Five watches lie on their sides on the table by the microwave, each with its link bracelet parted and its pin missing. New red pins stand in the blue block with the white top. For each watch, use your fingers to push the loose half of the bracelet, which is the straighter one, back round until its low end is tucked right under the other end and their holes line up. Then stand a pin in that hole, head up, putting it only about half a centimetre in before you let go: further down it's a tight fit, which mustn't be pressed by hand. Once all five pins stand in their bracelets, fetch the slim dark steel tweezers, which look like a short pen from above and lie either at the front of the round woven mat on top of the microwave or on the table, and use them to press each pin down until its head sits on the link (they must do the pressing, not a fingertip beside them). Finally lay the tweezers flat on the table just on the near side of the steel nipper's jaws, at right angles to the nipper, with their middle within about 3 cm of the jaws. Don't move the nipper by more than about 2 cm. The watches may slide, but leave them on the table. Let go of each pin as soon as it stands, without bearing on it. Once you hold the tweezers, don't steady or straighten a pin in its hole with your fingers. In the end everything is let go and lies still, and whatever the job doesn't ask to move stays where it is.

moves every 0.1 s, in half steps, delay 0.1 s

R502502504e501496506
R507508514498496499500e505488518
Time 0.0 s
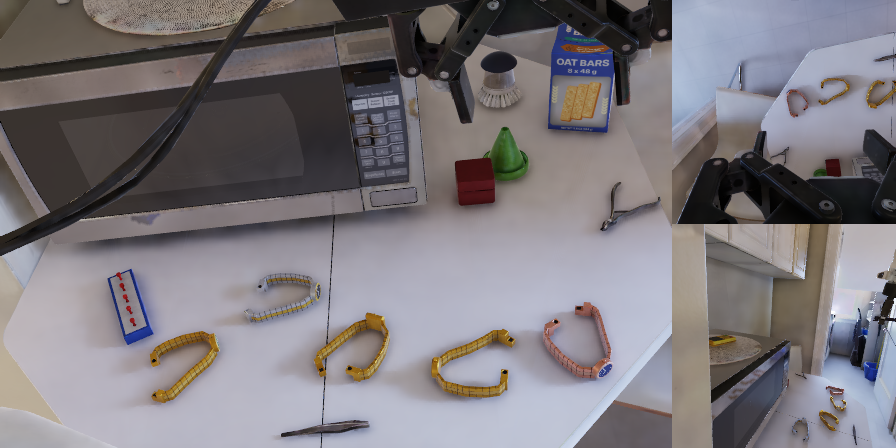C541 R523567346519598510405516526088e443508240

R516518530496492499500e511474538
R528532552494484498500e519456567
R540548574491478499500e529442598
R551566590487474501500e539432628
R562584602484470502500e552428655
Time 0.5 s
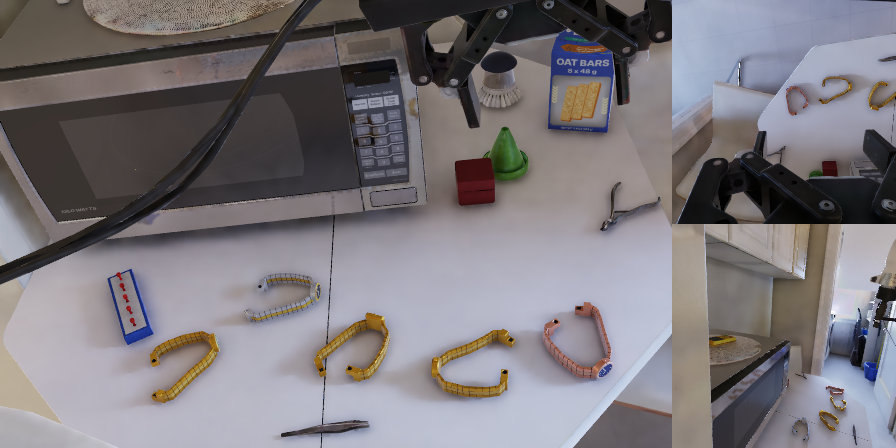C541 R525572352520598509403518519088e446504247

R571604611483468504500e565432678
R578628615482464505500e580444695
R578652615483462508500e596460705
R576672611485460509500e609480710
R570690605487460513500e618502708
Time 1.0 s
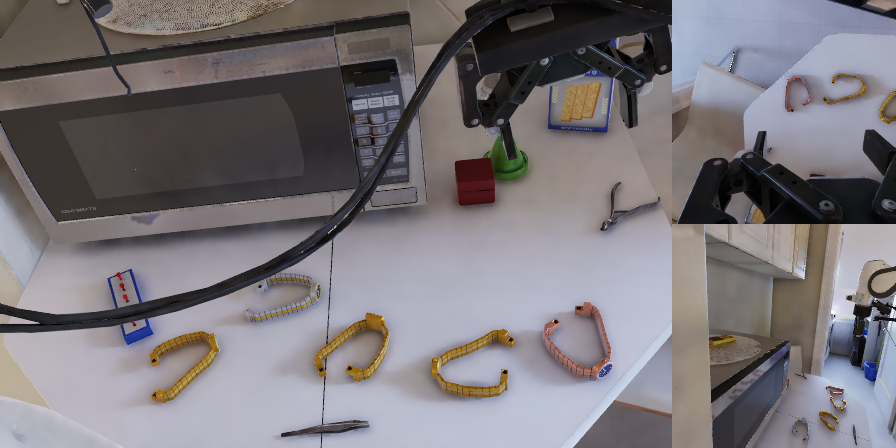C541 R535593369517599504401517496088e457494274

R562702595489462514500e623524699
R551710583491462513500e626546687
R542712571495466516500e624562669
R531706558497468515500e618576648
R523692546500472514500e609582626
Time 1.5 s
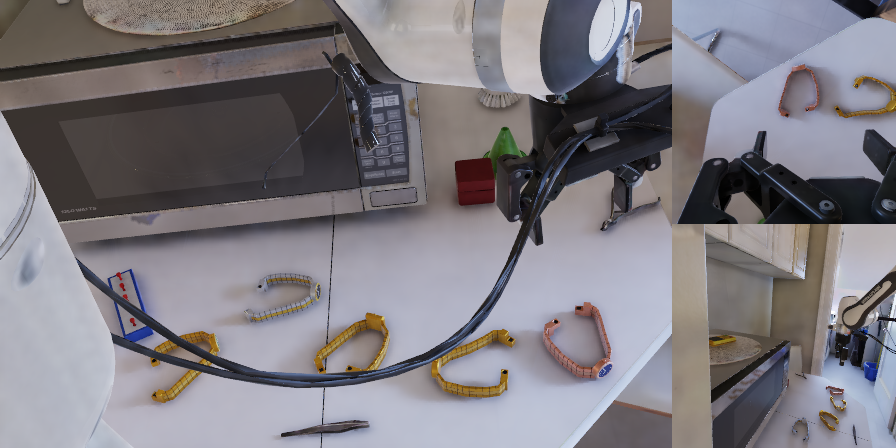C541 R541631382508600499404507473088e476498306

R517670537501476513500e597582604
R510644528502480511500e581576581
R508610524505484508500e563564560
R507572522504488505500e544546538
R510536518505492503500e526526519
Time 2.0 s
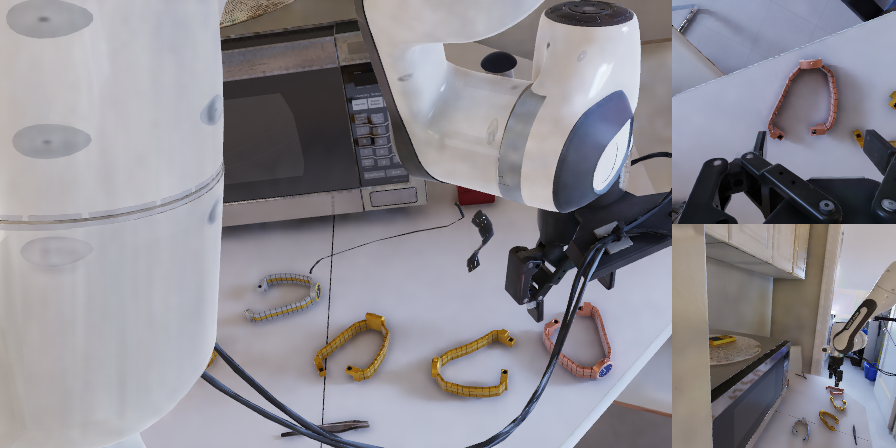C541 R541663385500600498408499460088e491511323

R510510518506496502500
R511496517
R510492514
R508494513
R508494510
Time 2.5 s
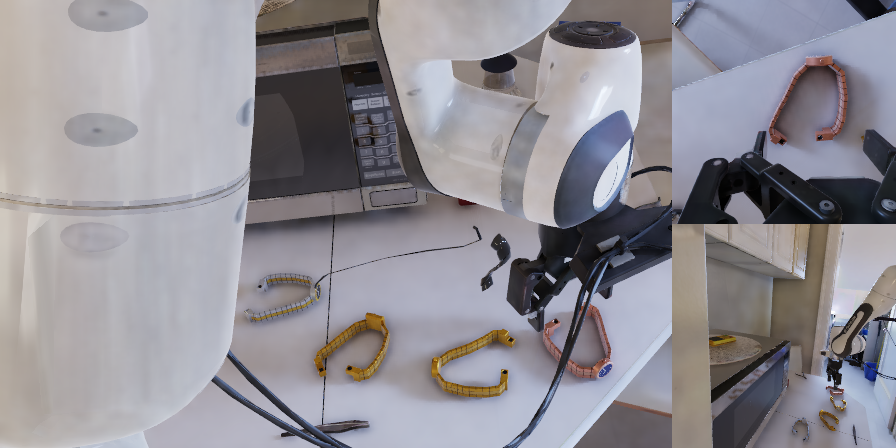C541 R542665386500600498409499459088e494513326

R506496509
R504496505
hold
hold
hold
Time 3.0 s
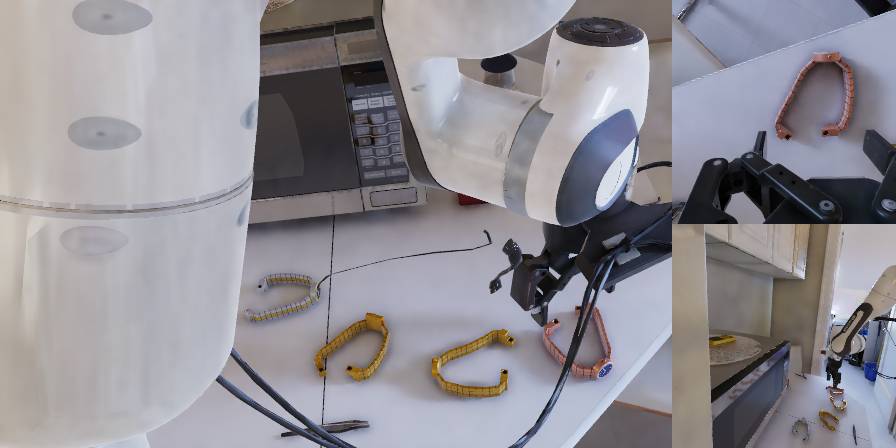C541 R543664387500600500409500458088e494514325

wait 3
R498508499
R497516501498502499500
R497524501
R496530502498504499500
R498530503
R499530504
R501526506
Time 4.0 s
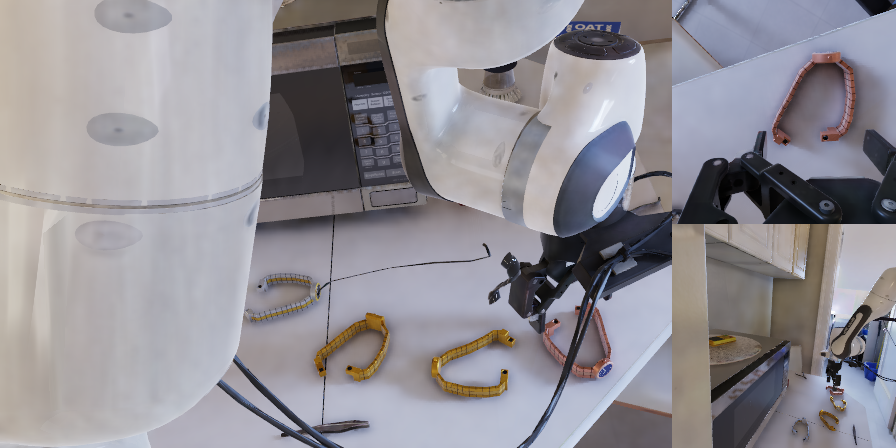C541 R542668387499600500409500458088e495515327

R503524507
R503520507
R501518506
R501514506
R502510504
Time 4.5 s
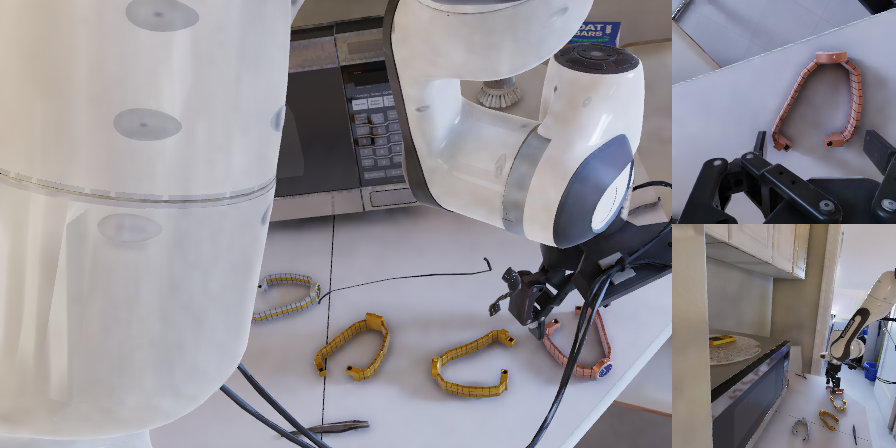C541 R542670387499600500409499458088e497517328

R502508504
R502506504
R501504503
R501504503
R501504503
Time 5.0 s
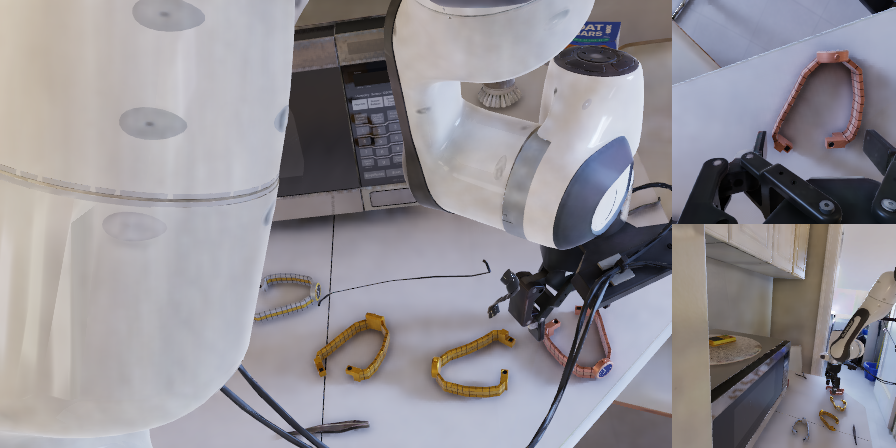C541 R542671387499600500409500459088e497517328

R502504501
hold
hold
hold
hold
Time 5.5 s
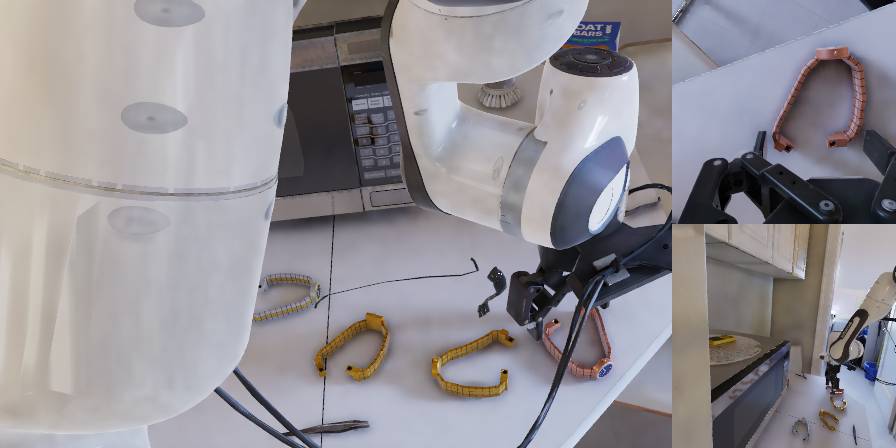C541 R542671388500600500408500460088e496518329

hold
hold
hold
R500498500500500500482
R500498500500500500482
R500498500500500500469
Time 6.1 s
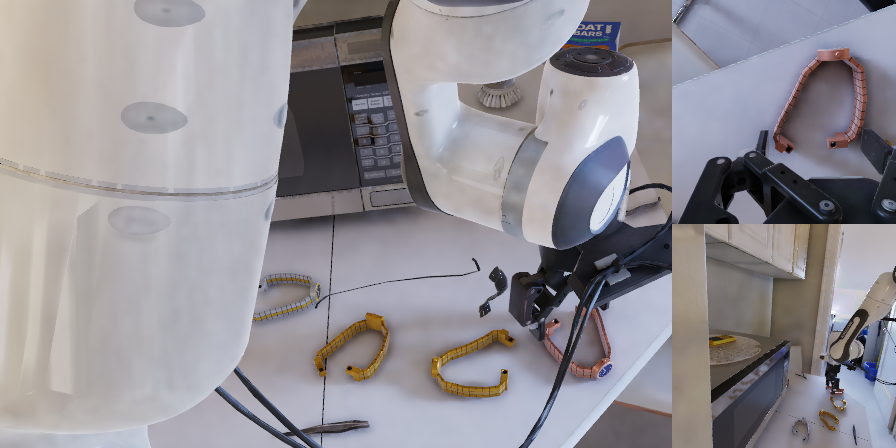C541 R543671388500600500408500460074e496518329

R500500500500500500479
R498500499500500500466
R498498499500500500473
R498500499500500500483
R498500499500500500491
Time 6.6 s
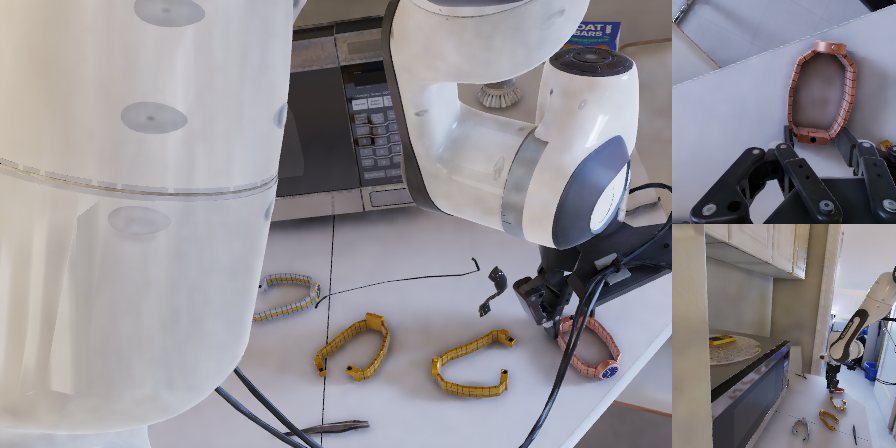C541 R543671388500600500408500460044e496518329

R498500499500500500516
R498498499500500500516
R498498499500500500515
R498498499500500500506
hold
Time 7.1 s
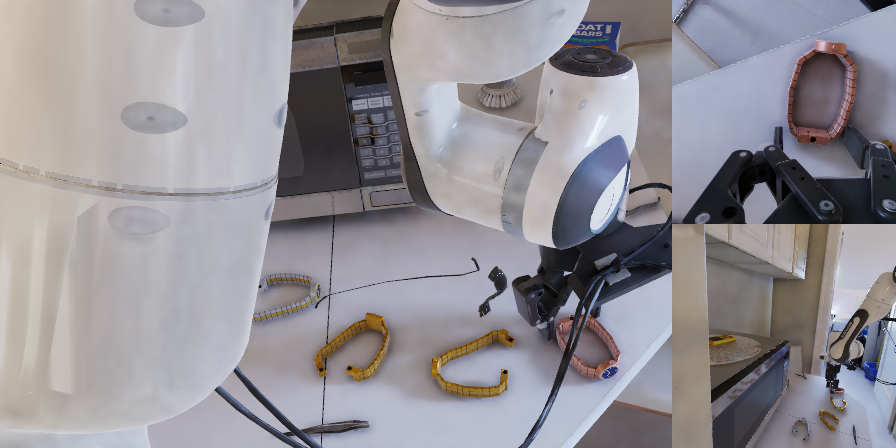C541 R543671388500600500408500460060e496518329

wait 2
R498486499
R498474499
R498458499
R498442496
R462444489498518503528
R425450480498534503528
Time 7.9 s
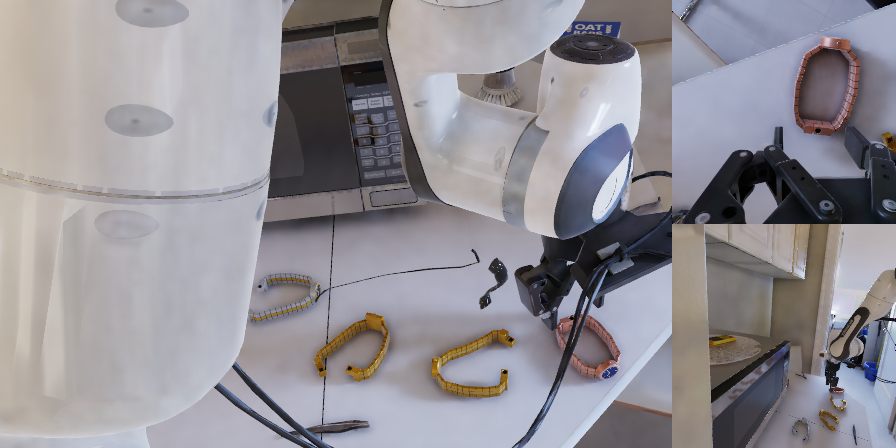C541 R544667389502600501408502462063e493515328

R370464473497548505524
R333476467497554505515
R310482465499558504505
R306484464502560501500
R310484462502562501500
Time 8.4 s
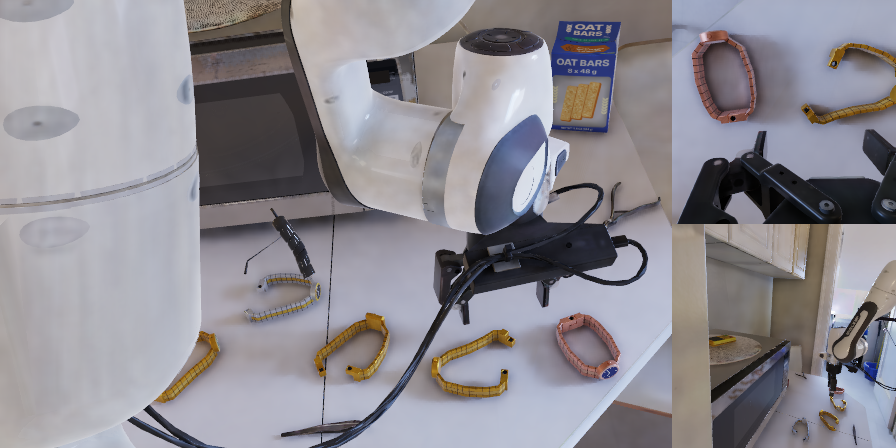C541 R516664387500600499400500492088e482508326

R314482460502562501500
R324490462502562501500
R332498465503562499500
R372514469503562499500
R405528474502562501500
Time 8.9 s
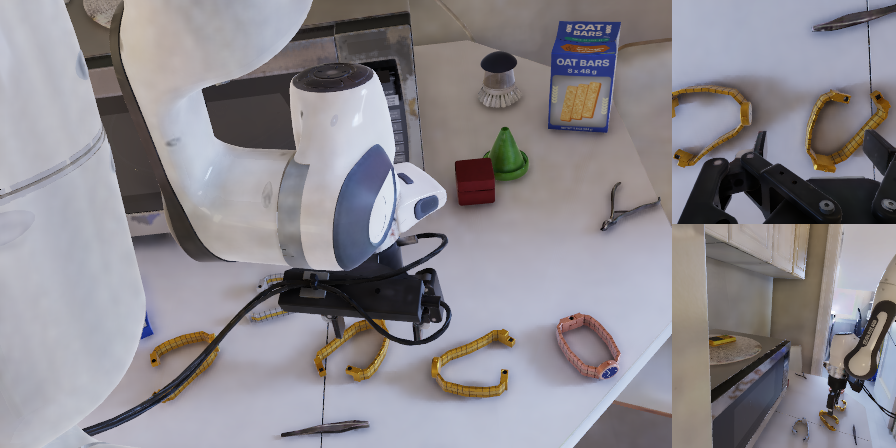C541 R482665382500600500404500530088e468504325

R454524482500546500500
R488518490500528500500
R505512496500514500500
R508506498500508500500
R506504499
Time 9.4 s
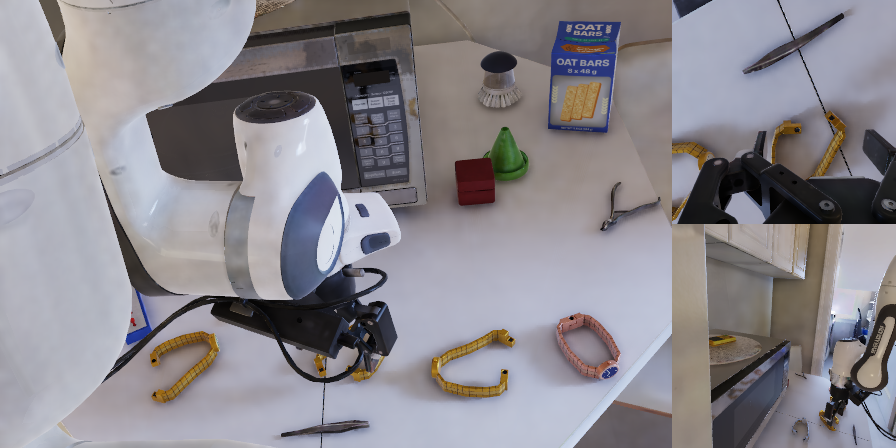C541 R476667380500600500411500546088e464505326

R506504499
R503504499
R500504500
hold
hold
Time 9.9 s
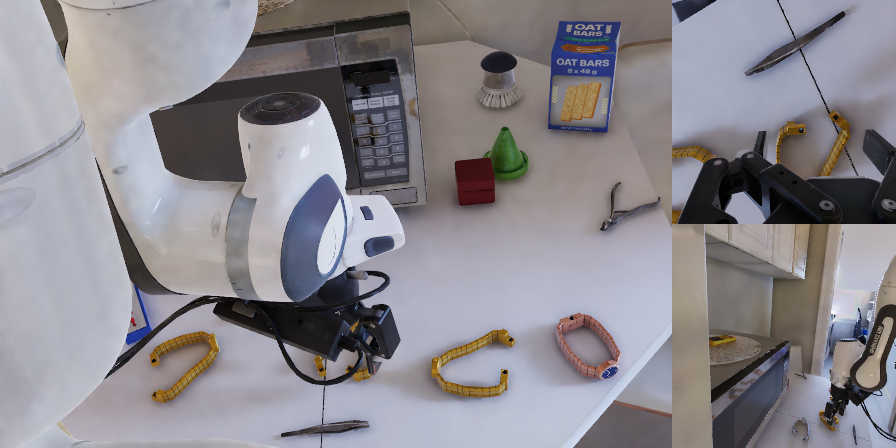C541 R476668380500600500413500549088e464505326

hold
hold
hold
hold
hold
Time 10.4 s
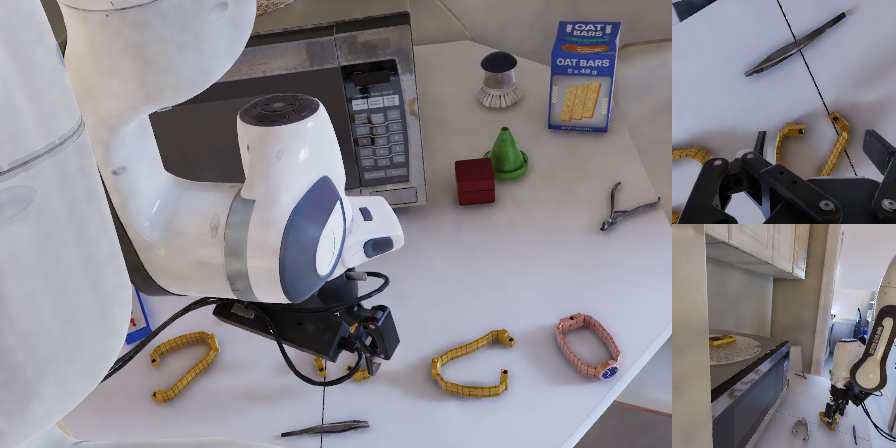C541 R476668380500600500412500548088e464505327

hold
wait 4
R500506500500502500500
R501512498500504500500
R500518500
R500520500
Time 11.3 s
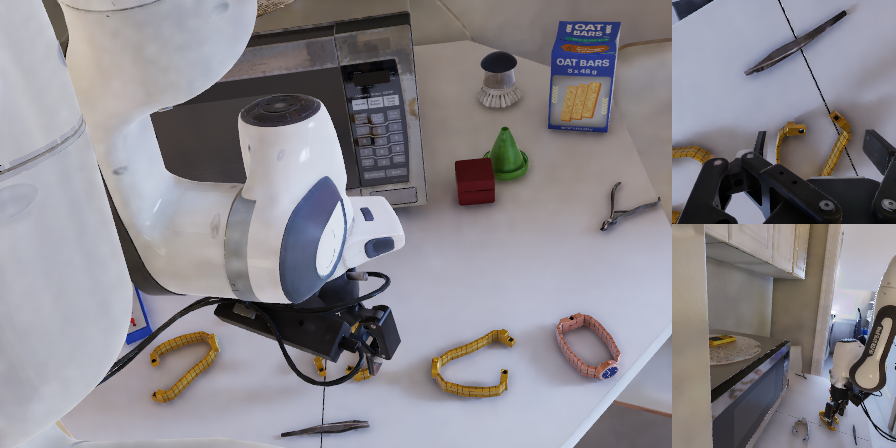C541 R476669380500600500413500549088e464505328

R499520502
R496516502
R496510502
R495506504
R496502502
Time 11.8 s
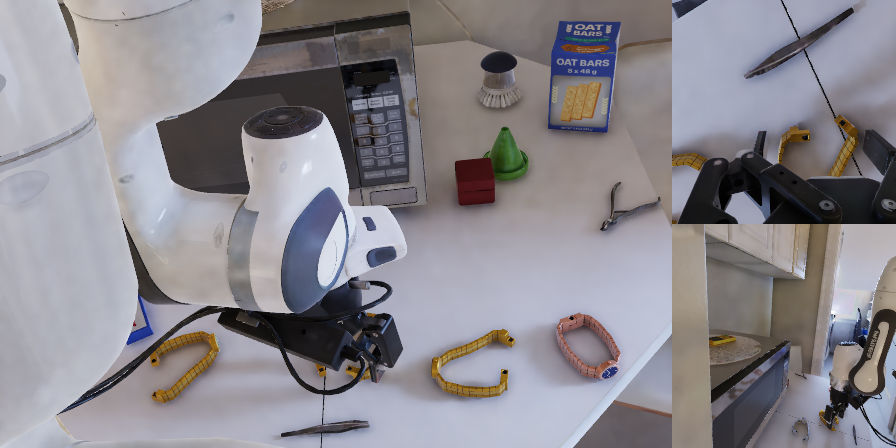C541 R477671379501600500413501549088e464507330

R496500502
R496500502
hold
hold
hold
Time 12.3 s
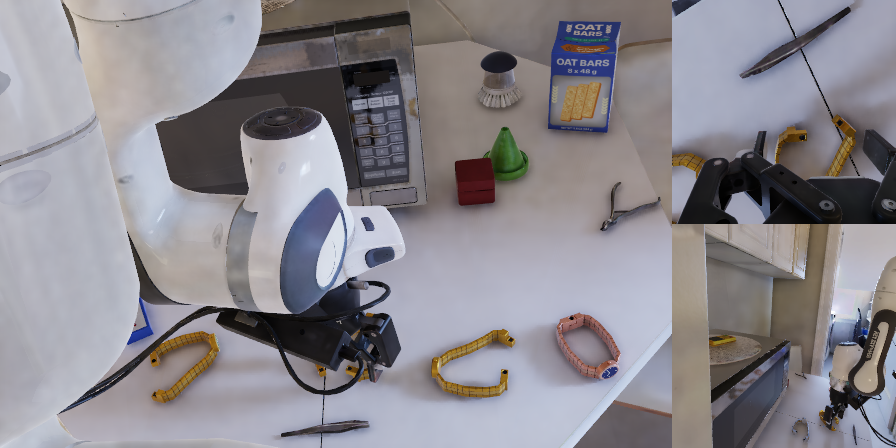C541 R476671380500600500413500549088e464507330

hold
hold
hold
hold
R500500500500500500482
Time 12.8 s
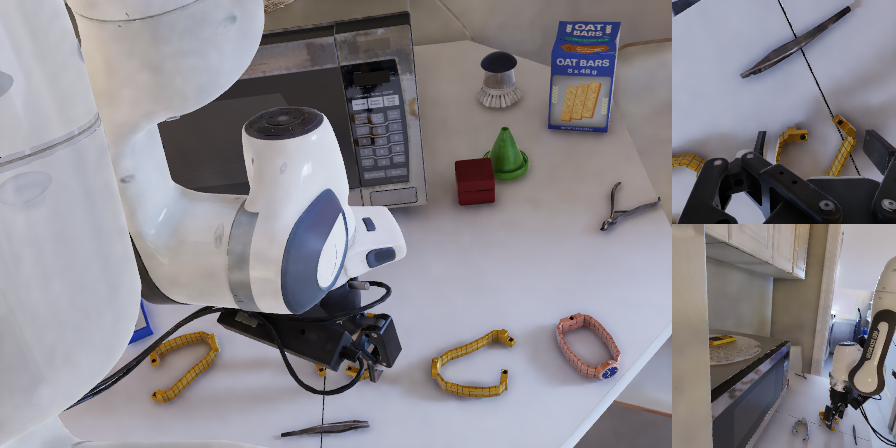C541 R476671380500600500413500549088e464507330

R500500500500500500482
R500500500500500500469
R500500500500500500479
R500500500500500500467
R500500500500500500473
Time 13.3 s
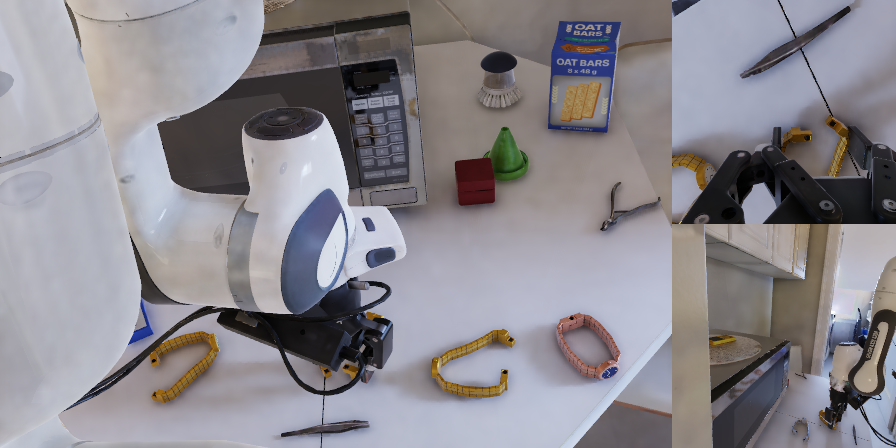C541 R476671380500600500413500549053e464507330

R500500500500500500483
R500500500500500500490
R498500499500500500514
R498500499500500500514
R498500499500500500514
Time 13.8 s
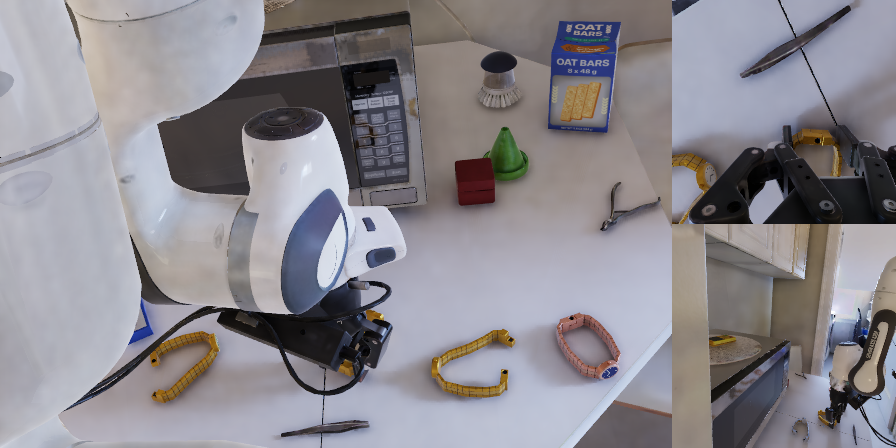C541 R476671380500600500413500549055e464507330

R500500500500500500505
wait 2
R501488498
R501476498
R501458498
R501440498
R525438490497526501528
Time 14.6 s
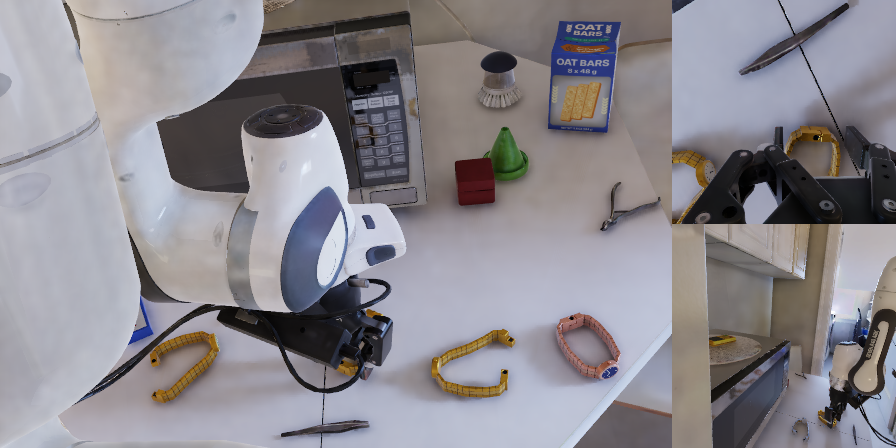C541 R477670381500600501413499549060e464506329

R550442482497552501528
R588454474496572502525
R616468468496584502515
R635478469496588502506
R646486473498590503500
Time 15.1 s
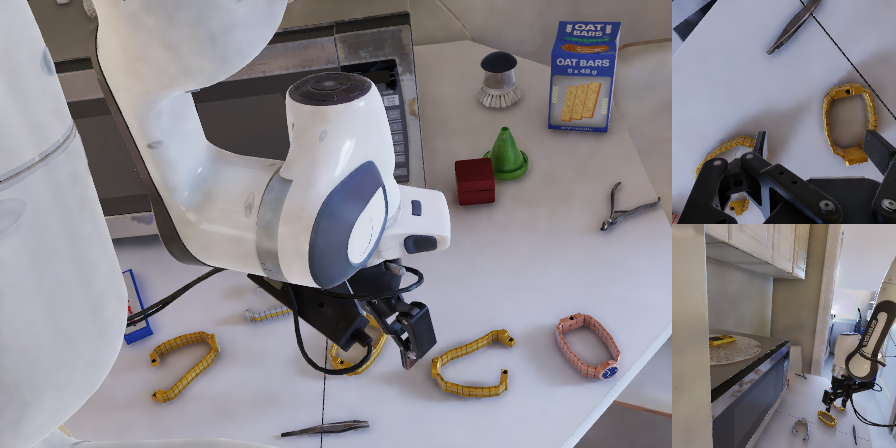C541 R494663379502600502439500579088e467504324

R642498480497590505500
R634514485497590505500
R601532492497590505500
R573546498495592504500
R537540502495566504500
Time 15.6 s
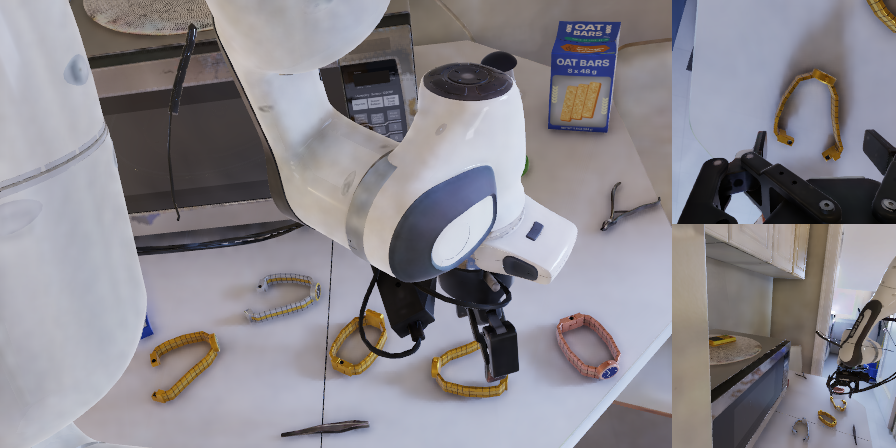C541 R519665375501600502491498600088e474506326

R513528506495538504500
R503514507496518502500
R497502508498510503500
R496498507498508503500
R494496506498506503500
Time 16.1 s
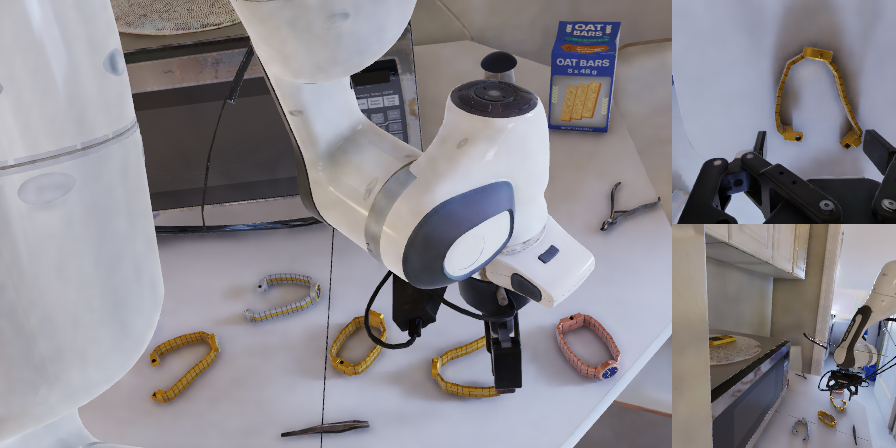C541 R521668375502600501506499600088e475509330

R493498503
R494498501
hold
hold
hold
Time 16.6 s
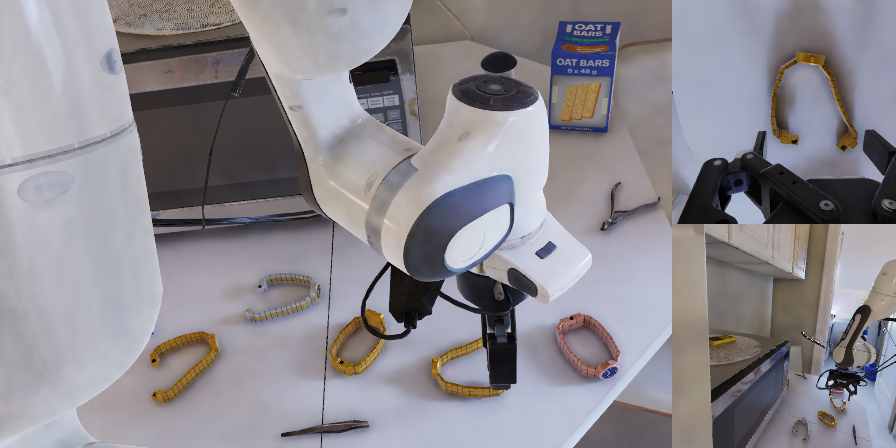C541 R520668375500600500508500600088e475509330

hold
hold
R505498503500508500500
R508496505500518500500
R508504505500516500500
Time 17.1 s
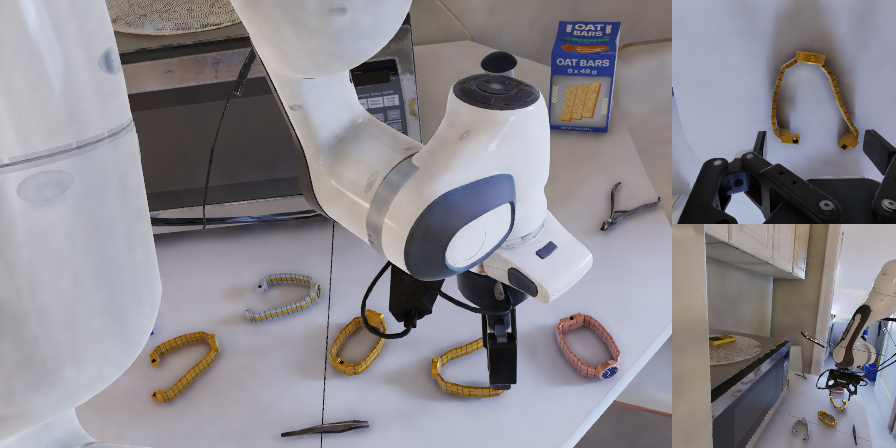C541 R521668375500600499511501599088e475509331

R507510504500510500500
R503518502
R503522502
R502522504
R501520506
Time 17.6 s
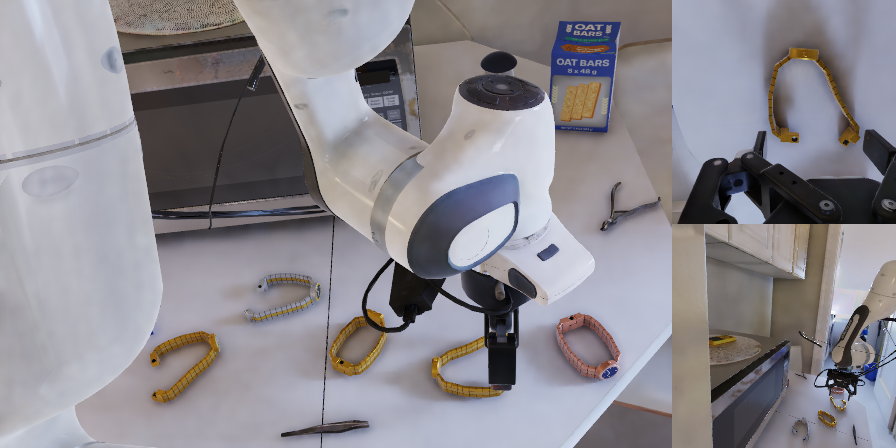C541 R521669375500600499515501599088e475510332

R501516506
R504512505
R504508505
R505506503
R505504503
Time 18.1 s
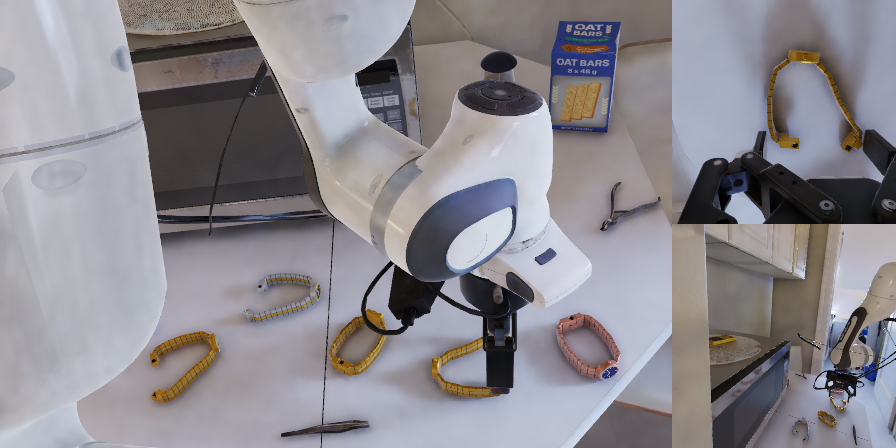C541 R521671376500600498516502599088e475511333

R505504503
R505504503
R506504502
R504504501
hold
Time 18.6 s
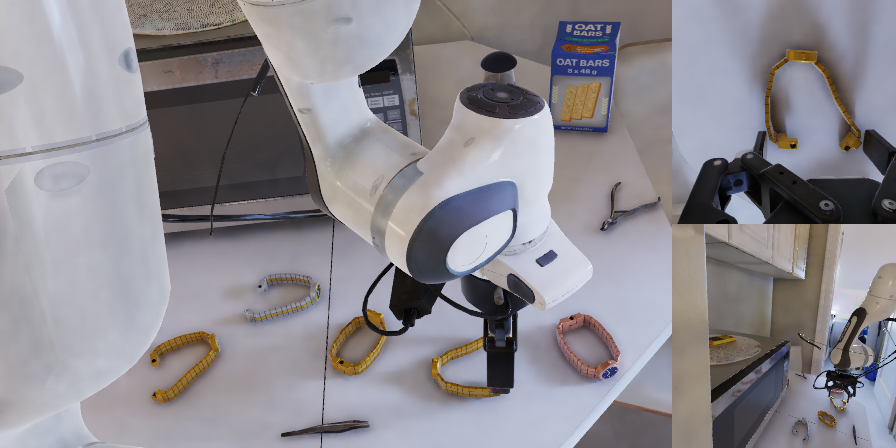C541 R521671376500600499516501599088e476511333

hold
hold
hold
hold
R500498500500500500482
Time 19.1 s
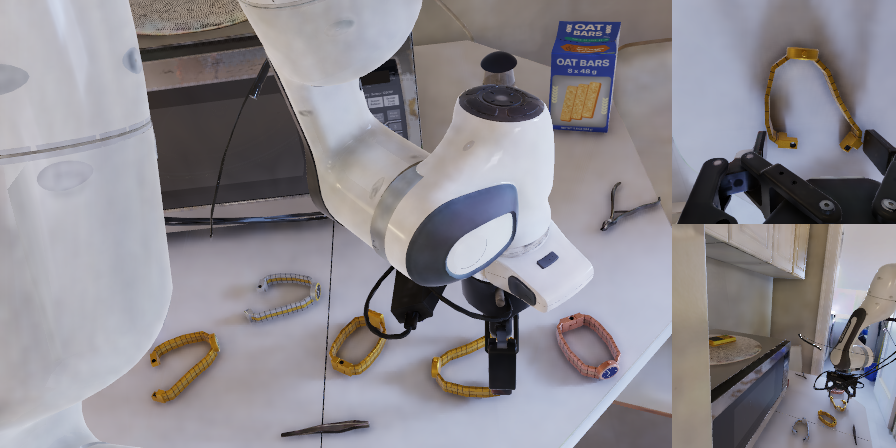C541 R521671376500600499515501599088e476512334

R500498500500500500482
R500498500500500500469
R500498500500500500479
R500498500500500500466
R500498500500500500473
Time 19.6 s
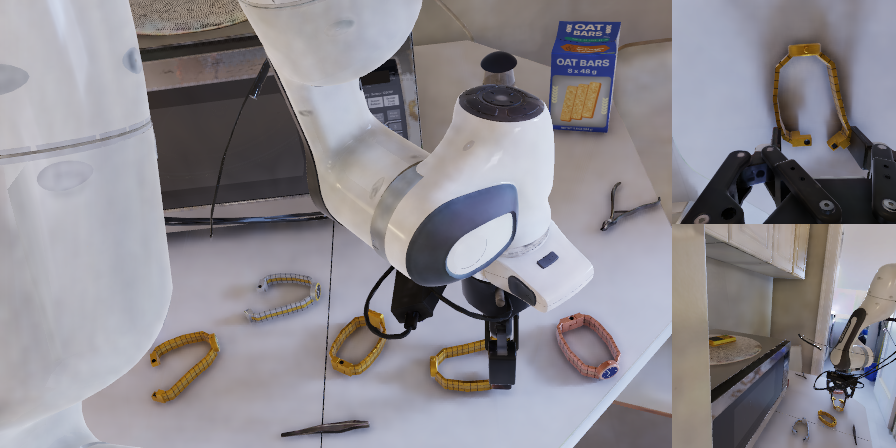C541 R521671376500600499515500599053e476512334

R500498500500500500483
R500498500500500500493
R498498499500500500523
R498498499500500500524
R498498499500500500521
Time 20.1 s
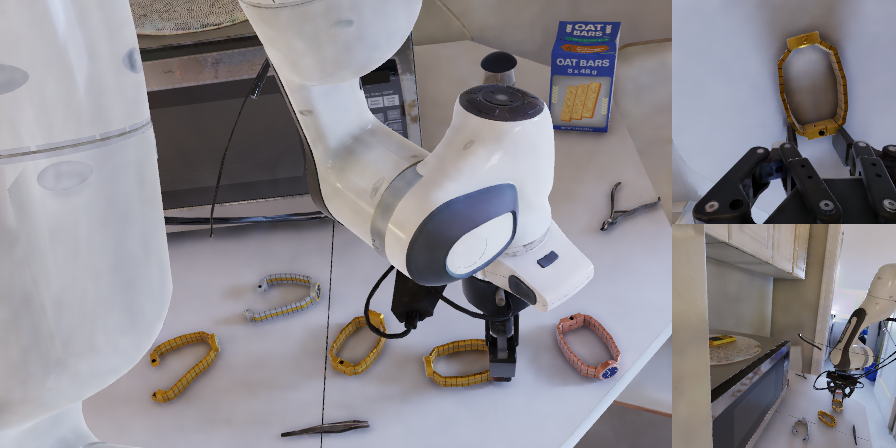C541 R522671376500600500515500599044e476512334

R498498499500500500511
hold
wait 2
R498486499
R498474499
R498456499
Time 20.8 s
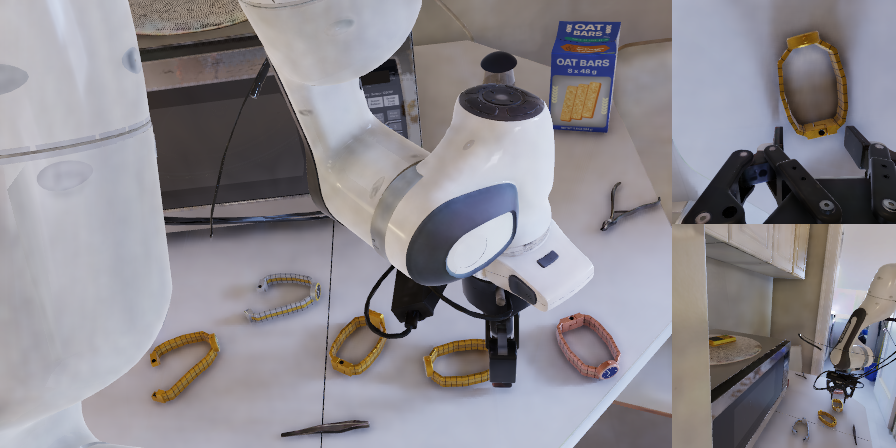C541 R522671376501600500515500599060e475511333

R495444497
R460446507
R426454519499504504500
R380470539498506503528
R349482552498508503528
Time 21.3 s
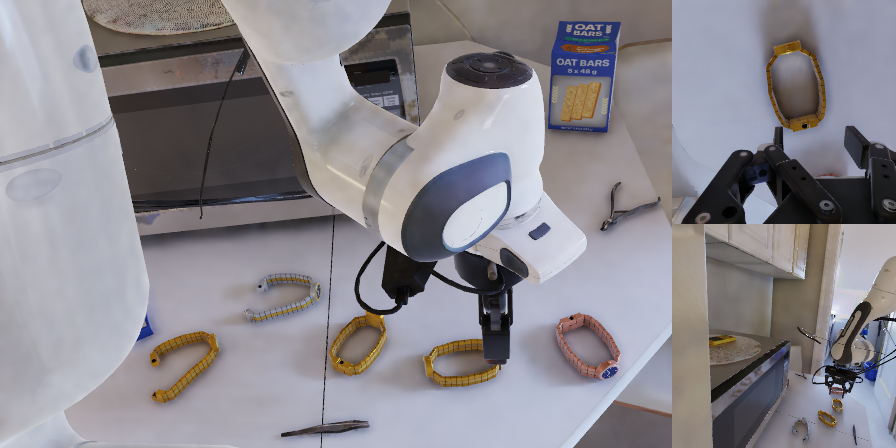C541 R519664380501600502515498599061e471508330

R332490560496508502525
R328494562496508502515
R332496565496508502505
R335496567496508502500
R339496572494508501500
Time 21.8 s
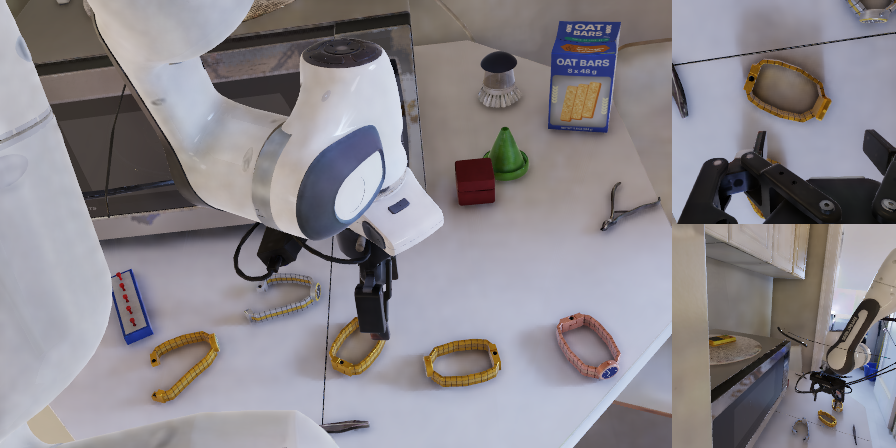C541 R484662394500600502518498598088e457507329

R341498576494508501500
R350512577494508498500
R356526575494508498500
R391546561492508497500
R422562547492508497500
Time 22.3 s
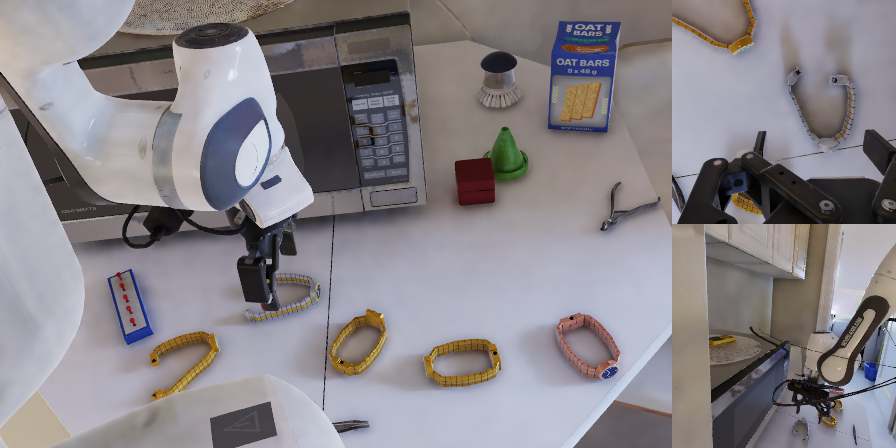C541 R454661408499600503520497598088e447509331

R462554530493506496500
R486542517494506498500
R498526511496506499500
R499514509497506501500
R498508506
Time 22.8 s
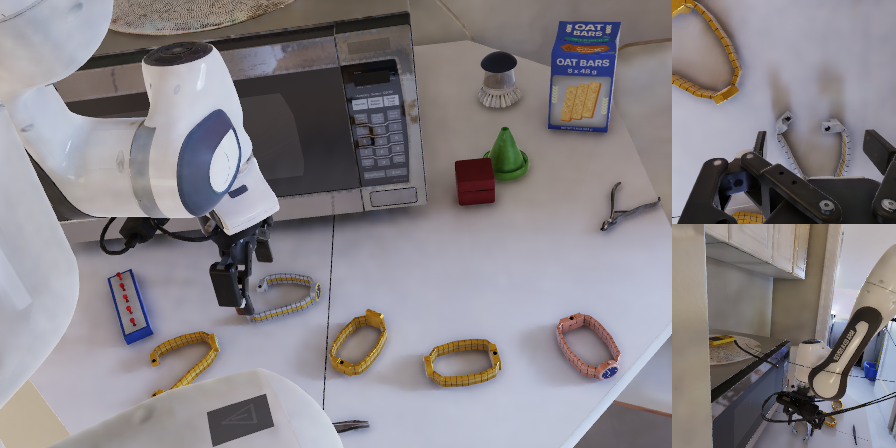C541 R449667411500600501521499598088e442514336

R497508505
R498508503
R497508501
R498506499
hold
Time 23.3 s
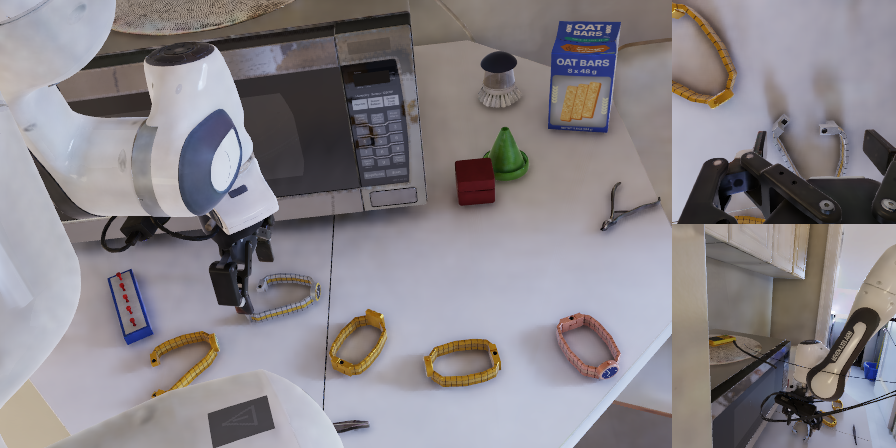C541 R449668411500600501523499597088e442515337

hold
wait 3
R504496498500490500500
R508494495500482500500
R508500495500482500500
R507506497500486500500
